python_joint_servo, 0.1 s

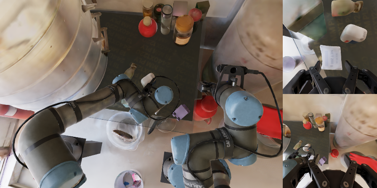R joints -73 -55 -112 -78 82 14, 377 -376 930, 47 -2 -88, 0 -100 3, 88. L joints -133 -111 -105 -57 98 -108, 338 -141 585, 8 16 -98, 90 -44 0, 87. Camera 139 -179 1681, 21 11 -97, 15 -99 -8
right.servo_j([-1.277, -0.954, -1.958, -1.353, 1.433, 0.245])
right.gripper.move(0.088)
left.servo_j([-2.329, -1.940, -1.832, -1.000, 1.709, -1.878])
left.gripper.move(0.087)

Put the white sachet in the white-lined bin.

left.servo_j([-2.328, -1.947, -1.838, -0.986, 1.710, -1.878])
left.gripper.move(0.088)
